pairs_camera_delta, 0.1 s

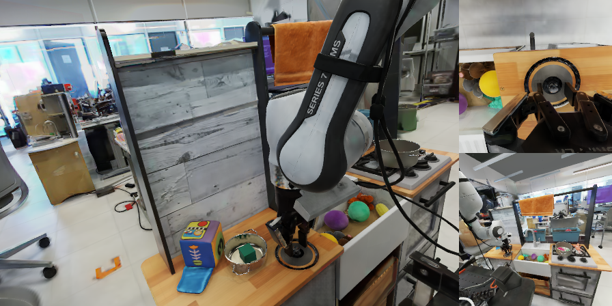R 152 213 555, 14 93 34, -85 29 -44, 42. Camera 538, -14 -93 -33

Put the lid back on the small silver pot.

position x=+0 y=-1 z=-1 rotation rx=+0.0 ry=+0.0 rz=+0.1 grip=-4
